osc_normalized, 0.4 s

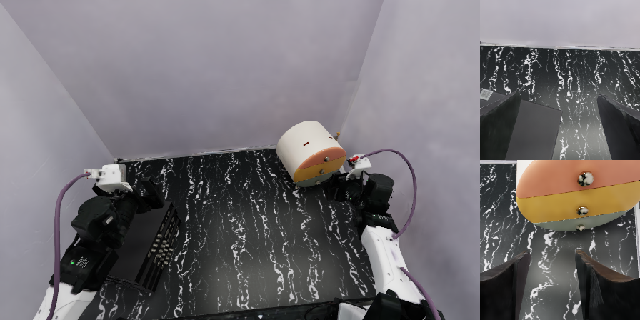R 383 -363 218, 93 18 -31, 15 -98 -11, 51. L 334 230 348, 99 -6 -13, -4 -99 12, 89. Camera -48 -33 873, 65 -2 -76, -7 -100 -3

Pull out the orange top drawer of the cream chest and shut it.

[0.070, -0.127, -0.078, -0.031, 0.011, 0.032, 0.06, 0.000, 0.000, 0.000, 0.000, 0.000, 0.000, -1.00]
